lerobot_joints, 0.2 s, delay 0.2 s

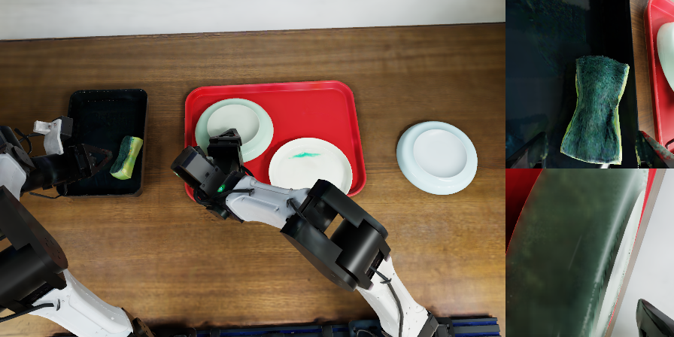R joints 51 130 82 -6 51 -52, 417 66 44, 84 -19 -51, 53 8 84, 61. L joints 33 113 73 -41 47 24, 382 356 76, 48 -56 -68, -6 -79 61, 56. Camera 24 33 901, 36 -1 -93, -4 -100 -1
{"right_j1.pos": 51.3, "right_j2.pos": 130.5, "right_j3.pos": 82.0, "right_j4.pos": -5.9, "right_j5.pos": 50.7, "right_j6.pos": -52.4, "right_grip.pos": 65, "left_j1.pos": 33.3, "left_j2.pos": 113.3, "left_j3.pos": 72.9, "left_j4.pos": -41.3, "left_j5.pos": 46.7, "left_j6.pos": 24.1, "left_grip.pos": 60}

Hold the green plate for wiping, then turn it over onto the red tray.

{"right_j1.pos": 52.2, "right_j2.pos": 128.9, "right_j3.pos": 87.5, "right_j4.pos": -18.5, "right_j5.pos": 43.5, "right_j6.pos": -39.4, "right_grip.pos": 66, "left_j1.pos": 33.7, "left_j2.pos": 118.7, "left_j3.pos": 78.0, "left_j4.pos": -43.6, "left_j5.pos": 53.5, "left_j6.pos": 30.3, "left_grip.pos": 59}
